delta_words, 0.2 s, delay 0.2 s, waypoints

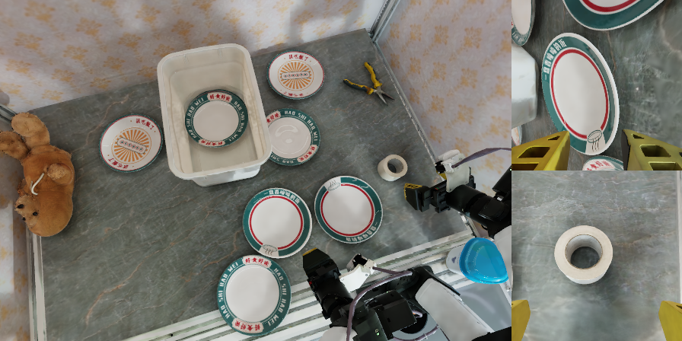R 421 660 184, -25 74 62, 91 -4 42, 88. L 134 666 -3, -22 71 67, 40 69 -60, 35. Camera 753, 0 95 30, 100 0 0

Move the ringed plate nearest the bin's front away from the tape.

R left 12 up 5 near 2 ccw 2 tipleft 4 open 1 L left 20 down 16 near 18 tipnear 2 ccw 1 tipleft 9 open 1
